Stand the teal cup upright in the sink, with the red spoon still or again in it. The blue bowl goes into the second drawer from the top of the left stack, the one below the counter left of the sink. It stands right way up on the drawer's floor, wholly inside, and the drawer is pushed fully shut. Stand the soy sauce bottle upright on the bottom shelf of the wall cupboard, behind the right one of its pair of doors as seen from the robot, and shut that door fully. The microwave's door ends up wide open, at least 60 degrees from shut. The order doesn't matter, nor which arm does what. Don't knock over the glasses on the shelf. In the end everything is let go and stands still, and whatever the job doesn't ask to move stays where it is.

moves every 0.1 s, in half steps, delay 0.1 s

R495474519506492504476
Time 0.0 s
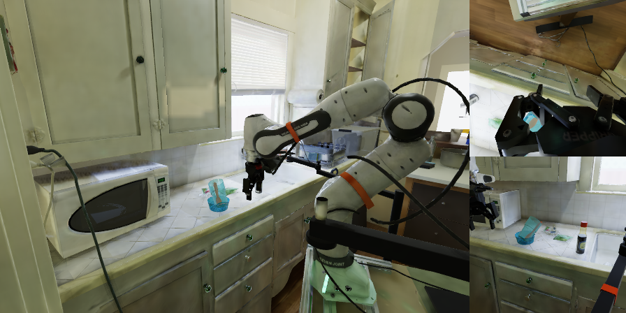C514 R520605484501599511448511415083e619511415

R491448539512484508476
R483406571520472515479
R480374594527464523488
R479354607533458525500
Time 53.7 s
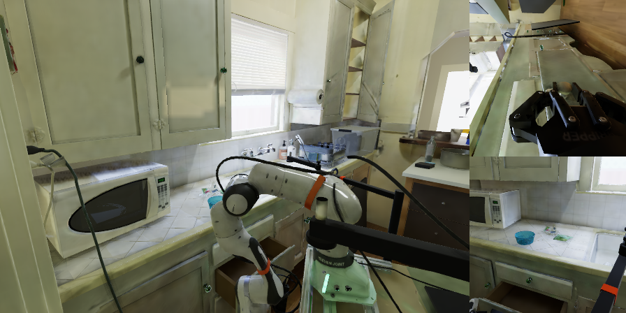C514 R550712494539517591487598488031e504583444

R539494465499506498490
R521494484501506497490
R512494493501506497490
R511494495501506497490
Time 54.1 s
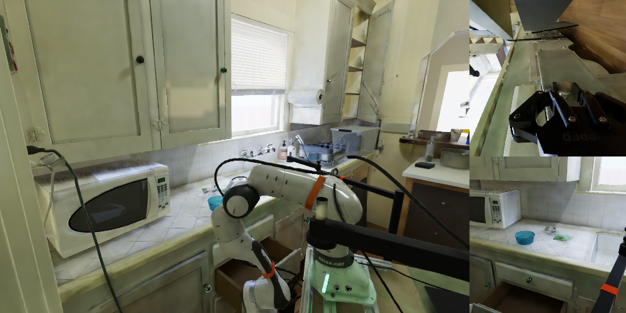C514 R553712490539517591487598487031e504584442

R511494495501506497490
R511494495501506497490
R511494495501506497490
R509494496
R506494499
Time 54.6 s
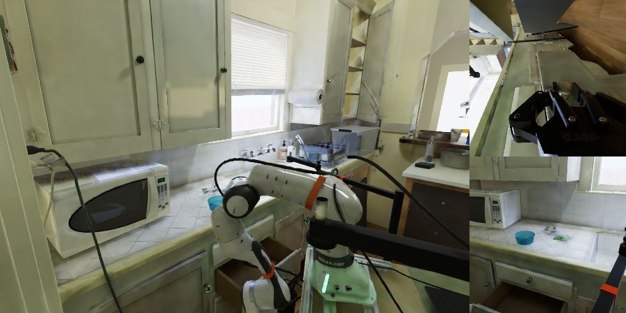C514 R554712490540517590487598487031e504584442

R503494503
R502494504
R500494504
R500494504
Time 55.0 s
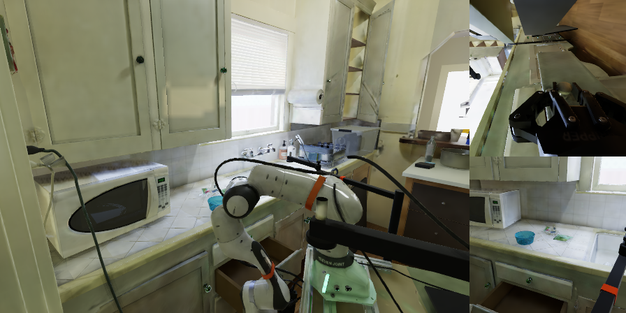C514 R555712489541517589487598488031e504584442

R500494504
R500494504
R500494504
R500494504
R500494504
R500494504502500499518
R500494504502500499518
R500494504502500499518
R495500502501498502512
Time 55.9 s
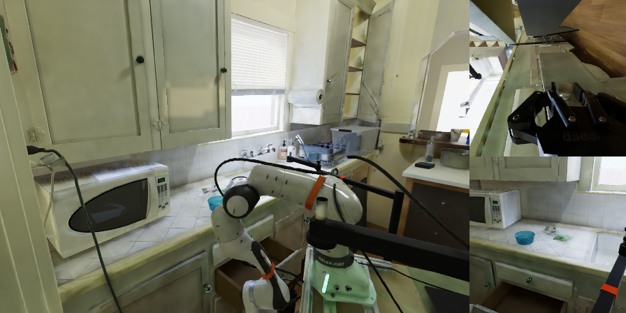C514 R556711490543515589489599489041e504584442

R475500467498496505500
R457498436496496506500
R437462416494504516500
R422430407490510526500
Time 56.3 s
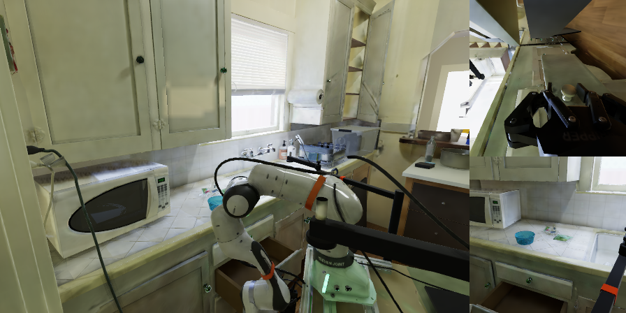C514 R555710485544515589489599489049e505579442

R413384425485518540500
R412352444480524550500
R412334473473526553485
R414330492468526556485
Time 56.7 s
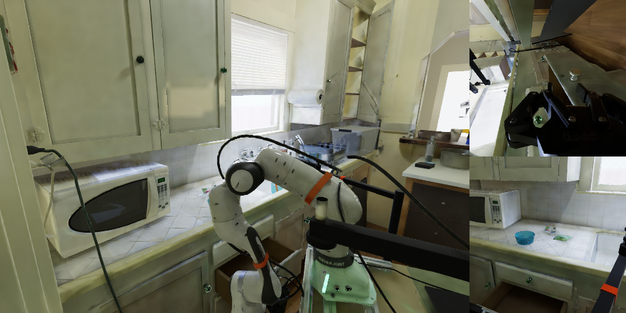C514 R544695476548524584475596487048e508561441

R410336518462516547488e677240530
R402342534459506540500e696272508
R391350545458496534500
R385356551459488531500
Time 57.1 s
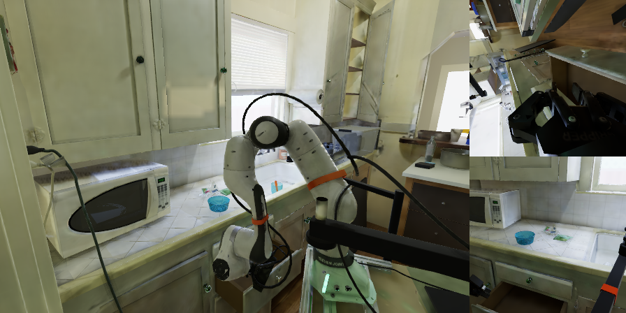C514 R530668481549548572454585474034e532524447

R380362555460484528500
R376364556461482526500
R373364558461480526500
R370364561463480525500
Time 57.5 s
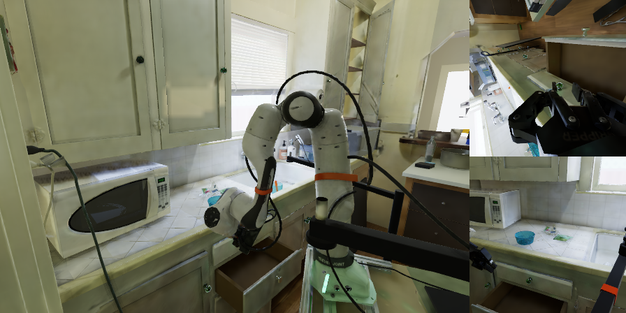C514 R516651489542564565449575459034e554509444

R363362566463478525500
R358362569465478524500
R352370576464480527500
R348378582464480527500
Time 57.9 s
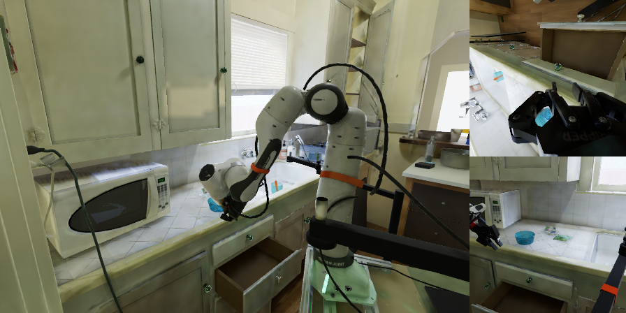C514 R501631499531579553446560442034e569503439

R343422601458484529500
R339466621455486531500
R350508622460490528500
R362538619465492524500
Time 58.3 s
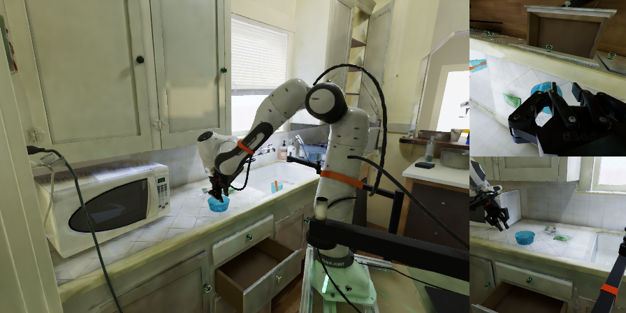C514 R485617511516593534443537427034e571503442

R393542584479494516500
R416534552491496508500
R434518529498496505500
R445504515502496505500
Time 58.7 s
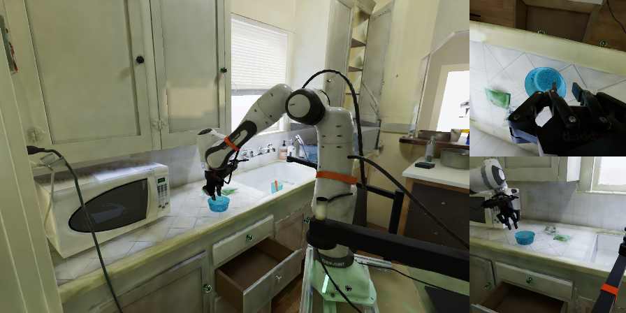C514 R476623522510597521441523422034e561507451

R450496511502496505500
R455496511502496505500
R463500510502498505500
R475504509
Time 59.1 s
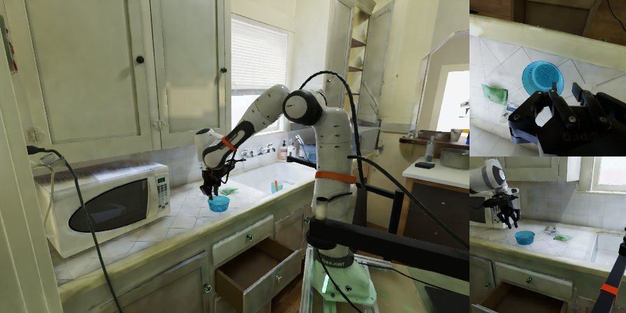C514 R472622523508597522442523422034e560508452

R487506506
R495504504
hold
hold
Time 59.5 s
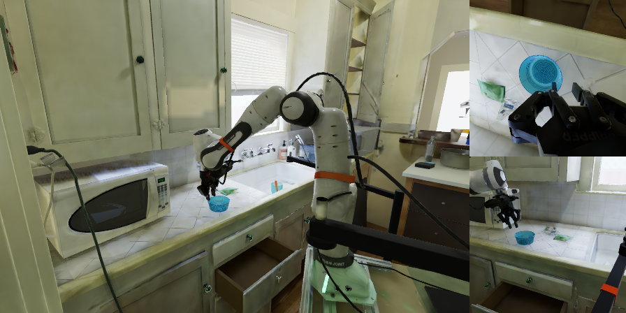C514 R469623523507597522442522421034e558509453

R504496498
R504496498
R504498498
R504498498
R504498498
R504498498
R504498498
R505518502
R507540506
R508556509
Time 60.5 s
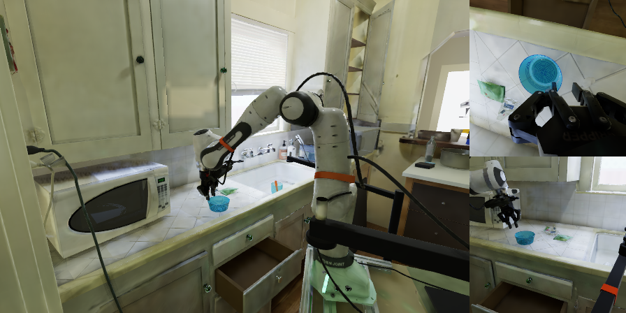C514 R469623523507597522442522422034e557509454

R508566514
R508566518
R508562518
R506544515
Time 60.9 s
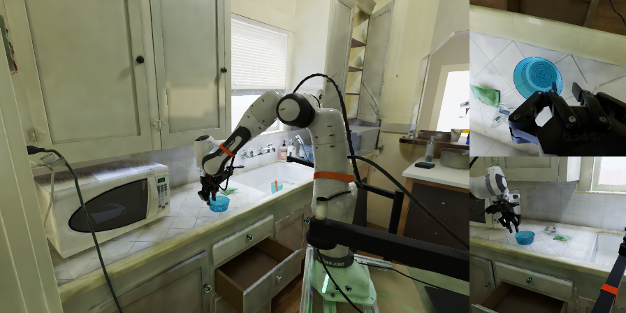C514 R470632524507597522441521422034e555510456

R506528513
R504516509504498498465
R504510509504498498465
R506508508502498499468
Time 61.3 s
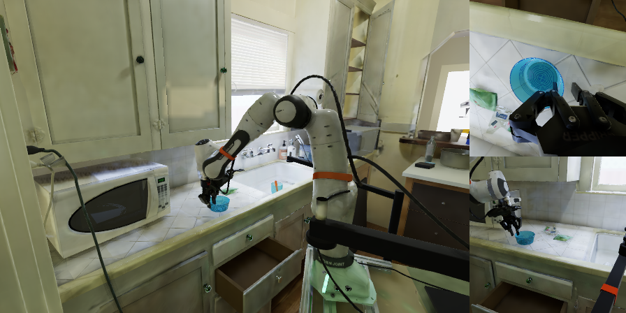C514 R470634525507597522442522422022e554511457

R505508507501498497477
R505508507501498497486
R504508505501500497494
R507480497499500498495
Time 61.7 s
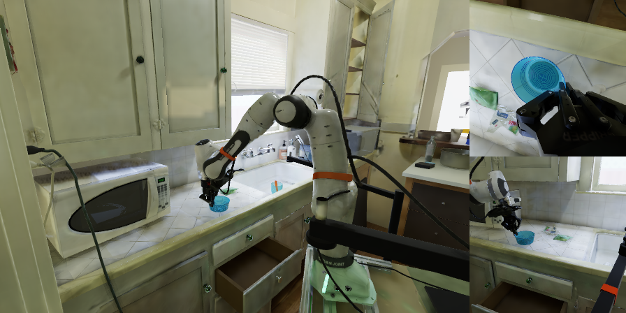C514 R470634526507597523442523422004e554511457

R513452490
R517424484
R523400479
R523412477
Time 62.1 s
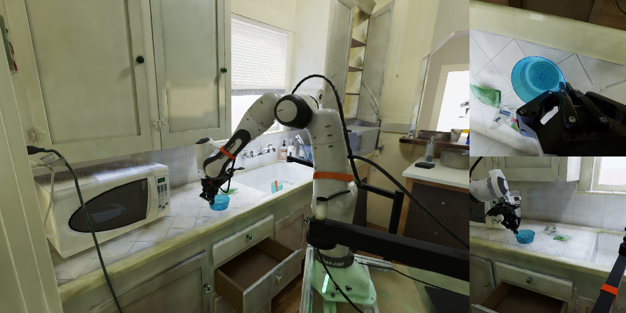C514 R471631526507597524442523422004e555511456

R519436474
R515464474
R515482474495498498496
R513488475492498497496
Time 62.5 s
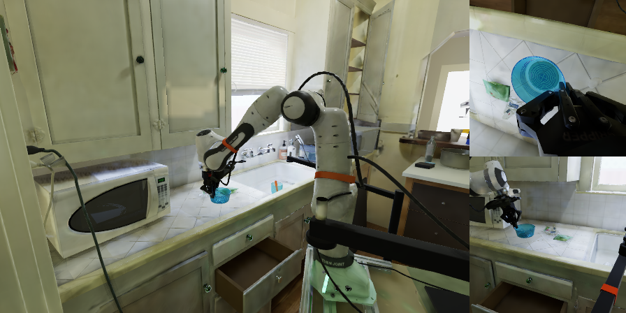C514 R472623526507597525441524423004e559508453

R511486475493498499496
R509484481
R506486489
R506490493
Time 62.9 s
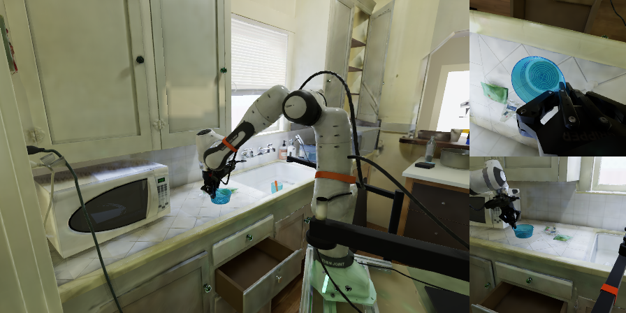C514 R473622524507597523442523422004e560508452

R504496498
hold
R499504503
R497504503
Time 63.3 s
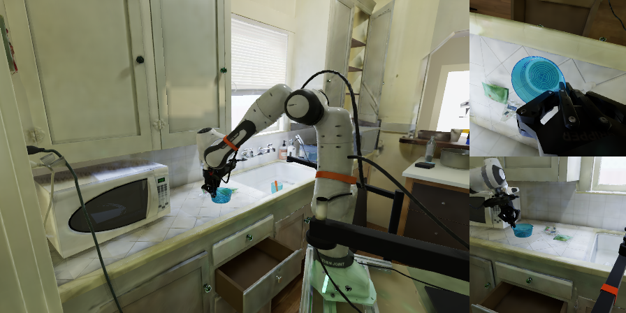C514 R473621523507597522442522421004e561507451

R497504503
R497504503
R496502502
R495502502
R495502502
R495502502
R522504481500504500496
R550506460500510500496
R592506425500518500496
R626500399503524501496
R648494379503526503496
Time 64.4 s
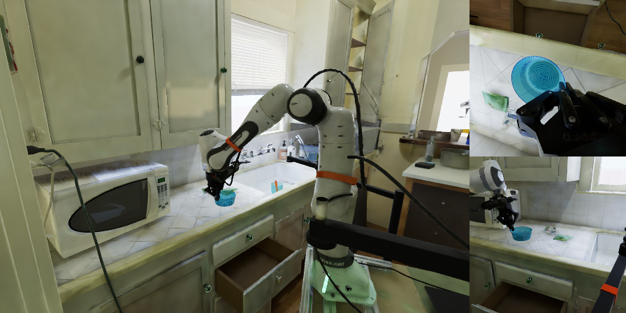C514 R480624518510597520439522424004e565506448

R660490371503528503496
R659510374506524504496
R656532377508522503496
R626582403511508504496
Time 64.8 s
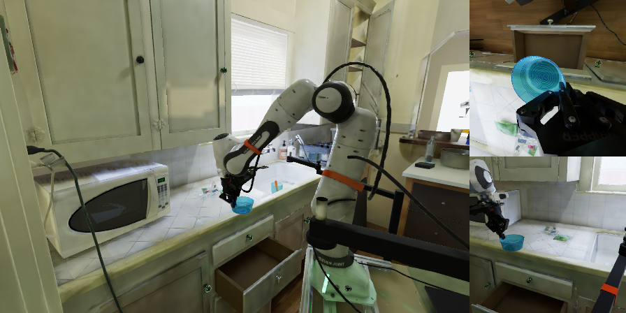C514 R501626501515597519431524431004e579502437

R595622428512498503496
R558654464516486502496
R534674487514478498496
R512686501512474497496
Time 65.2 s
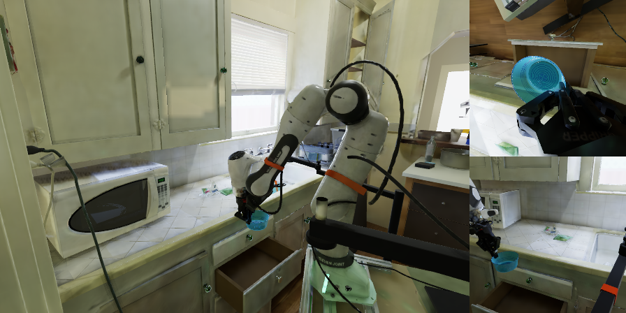C514 R517642491516595526433530432004e583502433

R497698503505474498496
R488708503501476497496e319588699
R481718506501474497496e314620699
R479718511496478502496e324642686
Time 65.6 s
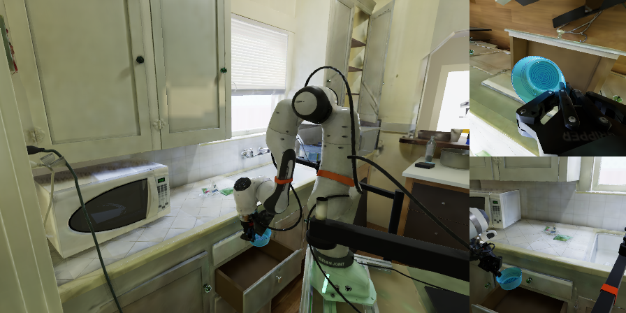C514 R521668492515592537446539425004e562509454

R480718513491484504496e342658667
R483708516485490505496
R483694516479494507496
R482682519478496510496
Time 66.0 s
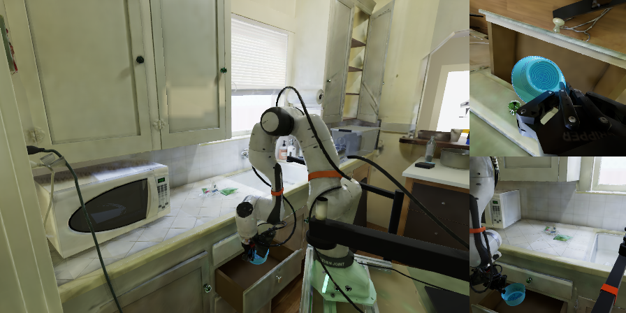C514 R520692494512593536452537420004e545524474

R487674521476496510496
R492650517478498510496
R496630511482500508496
R497602503485500506496
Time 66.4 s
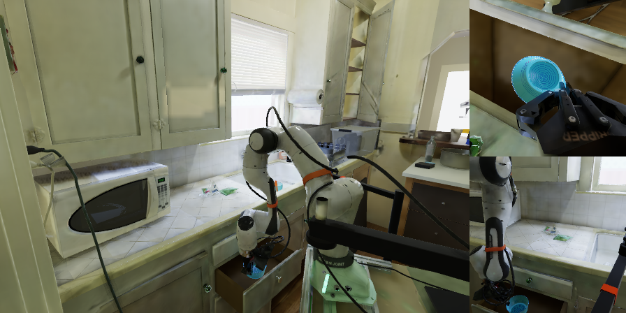C514 R519714498508596528453528417004e538544488

R494580496489500505496
R492552492493498505496
R492532491495498504496
R494516492495498504496
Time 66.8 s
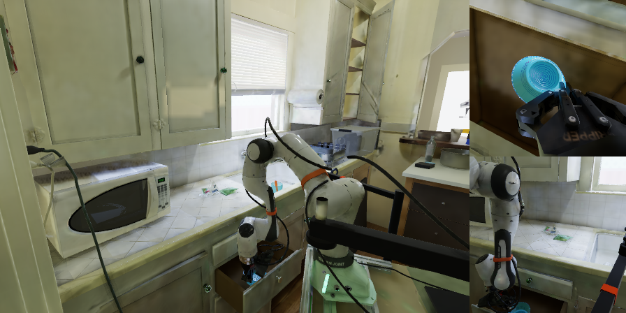C514 R519725498507597525452525416004e537555494

R498508495
R500506496
R502506495
R505506496
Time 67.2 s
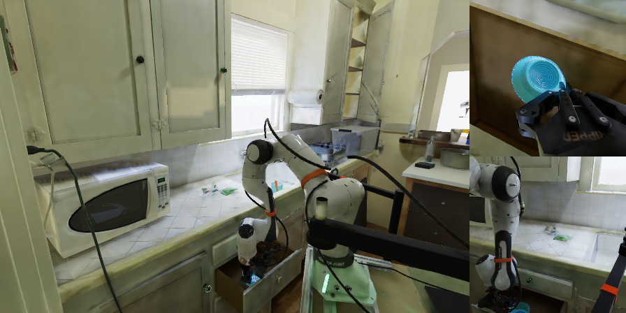C514 R517726498506597524452524415004e537556494

R505506498
R505506498
R505506498
R505506498
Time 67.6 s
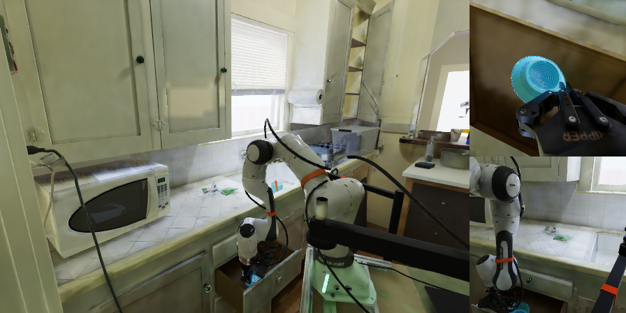C514 R517726498505597523453523415004e537556494

R504506498
R504506498
R504506498
R504506498499502498524
R504504498499502498524
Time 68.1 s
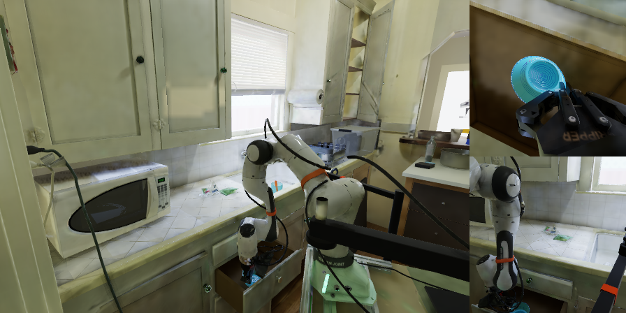C514 R517726498505597523452522415005e537556494

R504504498501502497522
R498498501502500499514
R489462496503500501505
R487430490
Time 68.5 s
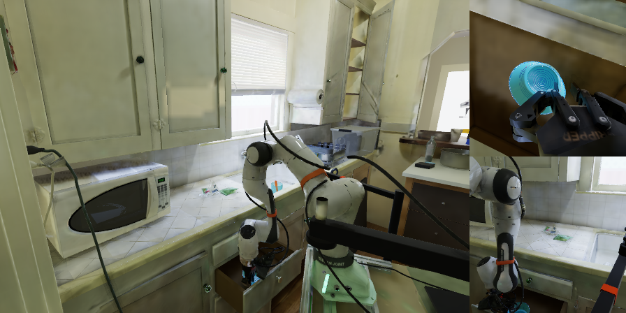C514 R519728497506597522452522415028e536557495

R491390480508506499472
R499356472514510496472
R512322462521518493475
R525298456528524490484
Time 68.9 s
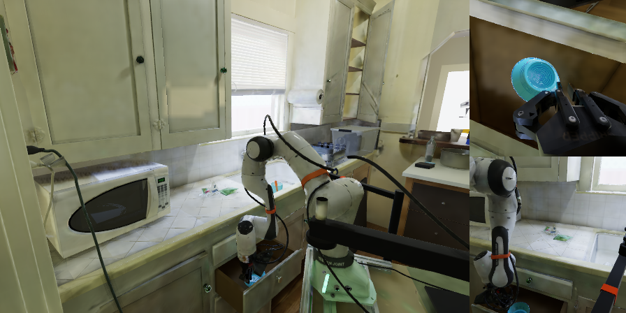C514 R516719494507597522447522418011e536549489

R551296443540528482493
R572302429549528477500
R604356402557518466500
R625408386560508458500
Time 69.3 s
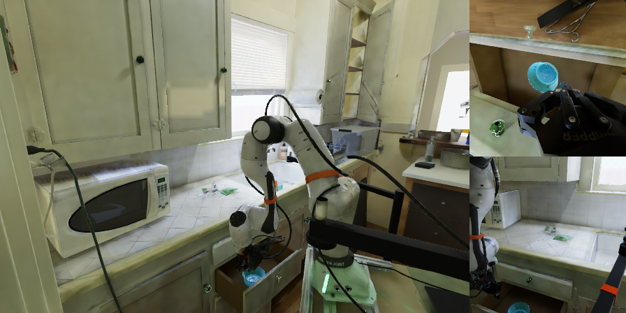C514 R519694483520591536436540434000e536529470

R635472384561500456500
R632518392559496455500
R599562441551490467500
R570594485543486479500
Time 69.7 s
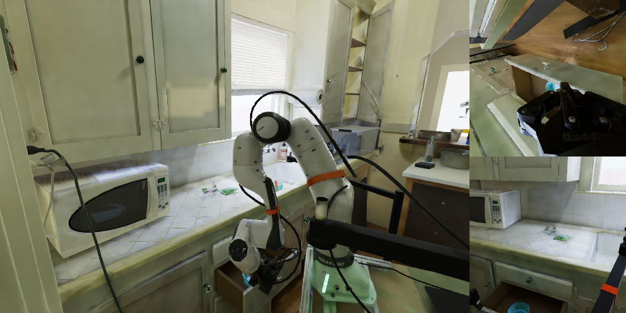C514 R534692466534575557445565447000e528529455

R533608536534484492500
R509610570526480500500
R485580585520484502500
R469548583516488502500
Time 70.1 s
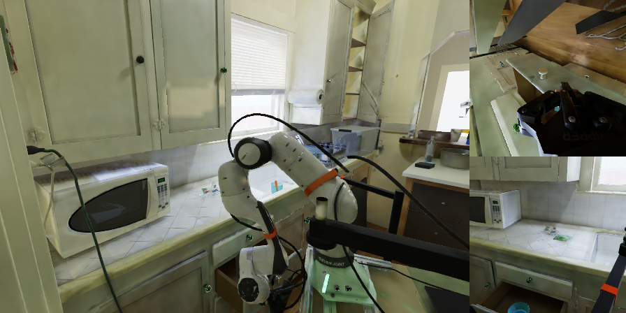C514 R539707467532564570452574454000e513548450

R448516582512490501500
R434496579510488502500
R423486588510486502500
R406482604512482503500
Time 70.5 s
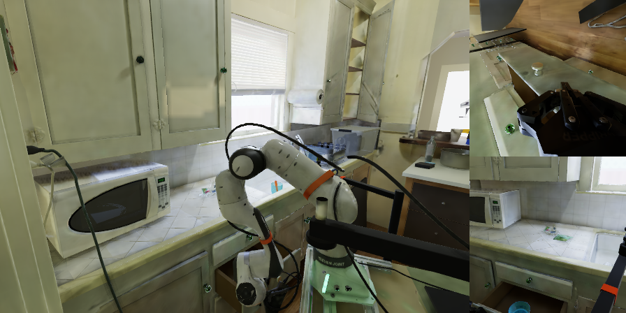C514 R533713477528562574451575456000e511556452

R396482616512482503500
R391480620512482503500
R391480620512482503500
R394480616512482503500
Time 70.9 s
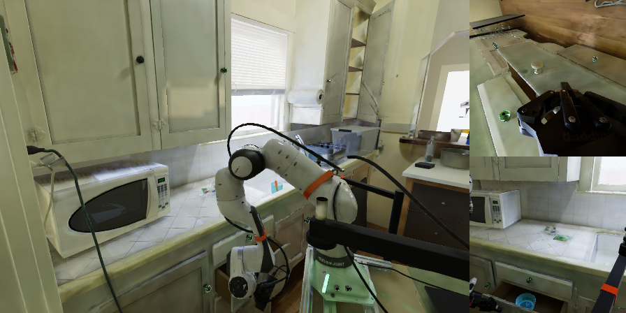C514 R522713490522560577451575456000e511556454

R401482609511482504500
R410486598510484502500
R426488580506488499500
R439490566505492498500
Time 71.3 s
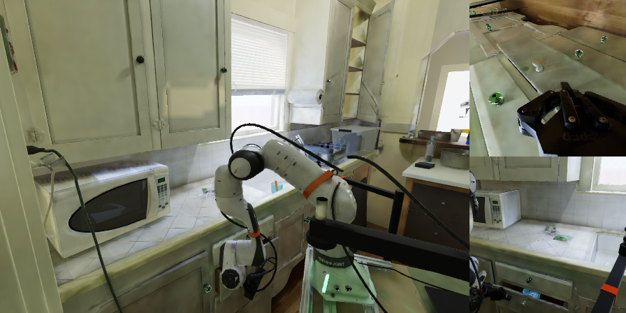C514 R508712504515557581451575456000e512557457

R454492551503494497500
R464492542500494496500
R471492534500494496500
R474492531500494496500
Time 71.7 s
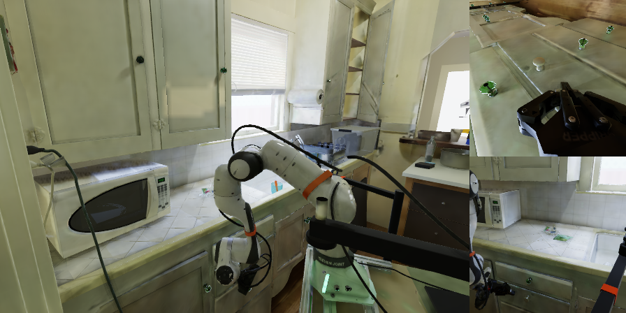C514 R502712510514556582451576457000e512558459

R480492524500496496500
R485492520
R488492516
R488492516
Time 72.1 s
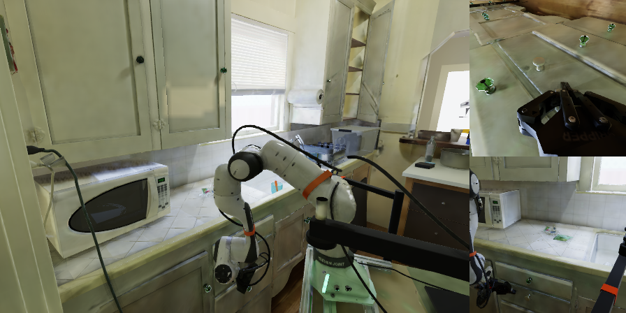C514 R501712511514556582452576457000e512558460

R488492516
R488492516
R488492516
R488492516
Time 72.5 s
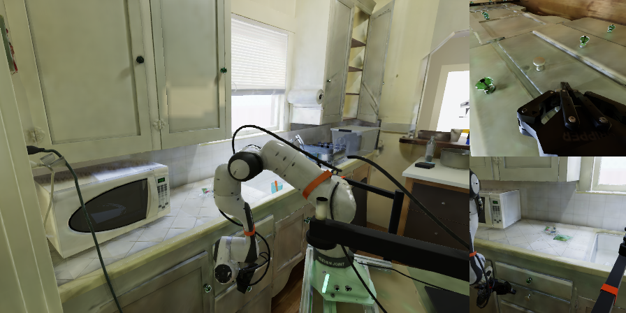C514 R501712511514556582453576456000e512558460

R488492516
R488490516
R487490515
R487490515
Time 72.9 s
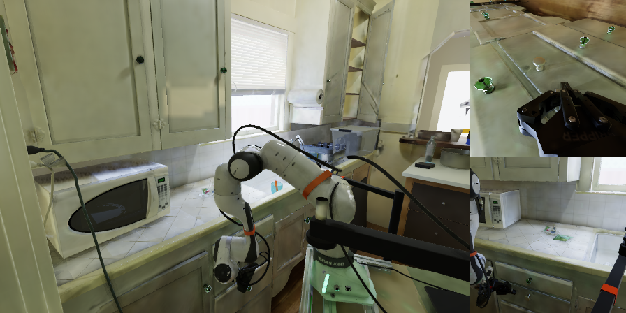C514 R501712511514556581453576455000e512558460

R487490515
R487490515
R501478488
R519466463
R528428440502496504540
R538388418500496504540
R531338421497496508540
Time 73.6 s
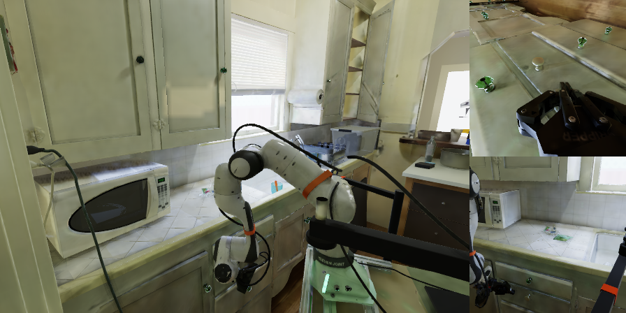C514 R501711508513557581453576454006e513555460

R523300433496498511540
R518276446497500512540
R520272452493500510538
R526276449489500509530
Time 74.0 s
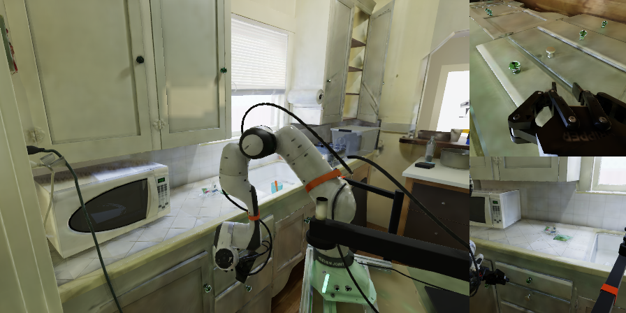C514 R497688502508559580450572452039e524535455

R530284448486500508521
R528290449487500510513
R526296449487498510505
R509306450484496514500
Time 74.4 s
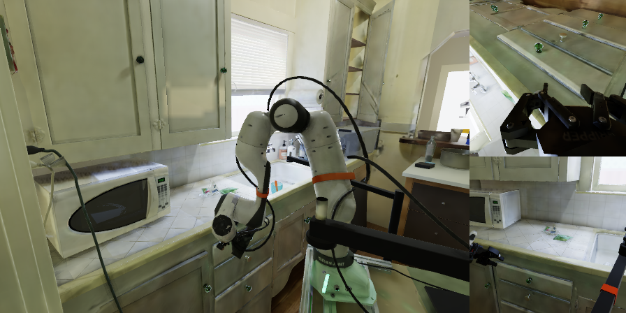C514 R492658497504564577446566448065e547513447

R494316450483496516500
R468334453480496520500
R448352455477494521500
R420382456474494525500
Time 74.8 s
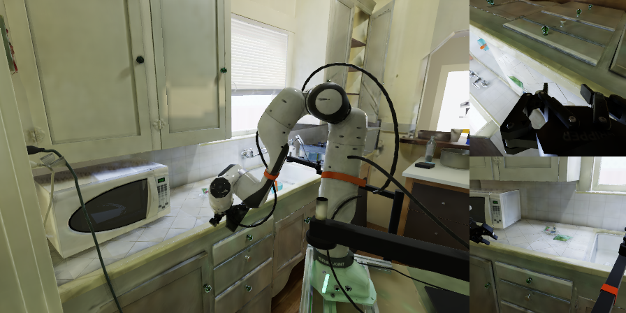C514 R484630493495570572441556441065e571503438

R394406461472494525500
R370436467470494526500
R355462472467494525500
R342484473467494525500
